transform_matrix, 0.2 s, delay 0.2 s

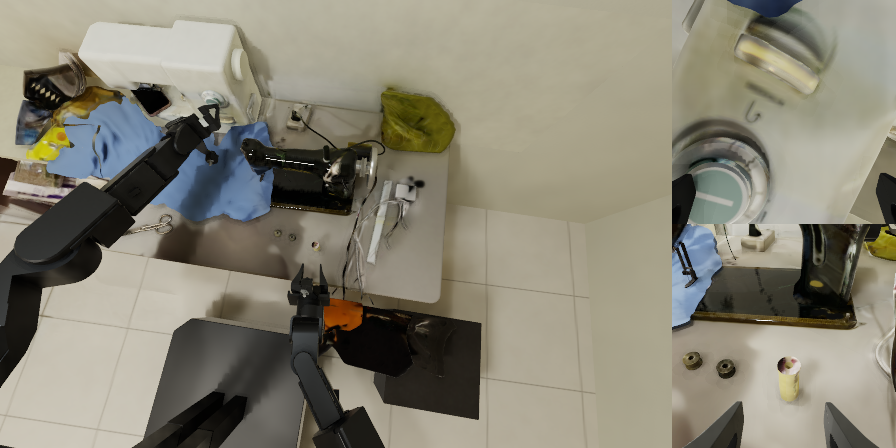R 418 -299 92, 93 12 -34, 12 -99 -1, 43. L 794 73 152, 91 -3 -40, -17 87 -46, 99. Camera 328 -378 891, 27 4 -96, 15 -99 0
right matrix: 0.336 0.123 0.934 0.418 0.034 -0.992 0.118 -0.299 0.941 -0.007 -0.338 0.092; gripper: 0.043
left matrix: -0.364 -0.174 0.915 0.794 -0.495 0.868 -0.032 0.073 -0.789 -0.465 -0.402 0.152; gripper: 0.099

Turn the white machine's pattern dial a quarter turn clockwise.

right matrix: 0.336 0.124 0.934 0.418 0.035 -0.992 0.119 -0.299 0.941 -0.007 -0.338 0.091; gripper: 0.044
left matrix: -0.360 -0.170 0.917 0.787 -0.486 0.873 -0.029 0.068 -0.796 -0.457 -0.397 0.155; gripper: 0.100
